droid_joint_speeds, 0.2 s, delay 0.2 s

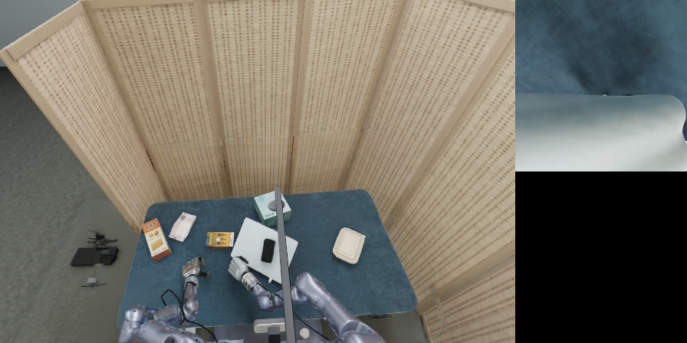R joints 88 -128 21 -53 -19 49 -101, 402 123 28, 16 -16 -97, 52 85 -6, 29, tips -24 97 114, -42 123 138, -45 75 100, -54 73 77, -71 74 70. L joints -29 -87 -19 -92 30 60 25, 401 306 40, 25 -57 -78, 88 47 -5, 37, tips -2 93 119, 15 125 148, 22 79 88, 35 79 70, 53 83 64. Camera -86 28 1276, 68 1 -74, -2 -100 -3

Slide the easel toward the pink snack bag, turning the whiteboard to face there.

[-0.58, 0.50, -0.22, -1.08, -0.37, 0.32, 0.27, 0.55, -0.005, -0.008, 0.013, -0.001, 0.019, 0.004, 0.000, 0.000, 0.000, 0.000, 0.000, 0.000, 0.000, 0.000, 0.000, 0.00, 0.00, 0.00, 0.00, 0.00, 0.00, 0.00, 0.64, 0.000, 0.000, 0.000, 0.000, 0.000, 0.000, 0.000, 0.000, 0.000, 0.000, 0.000, 0.000, 0.000, 0.000, 0.000]
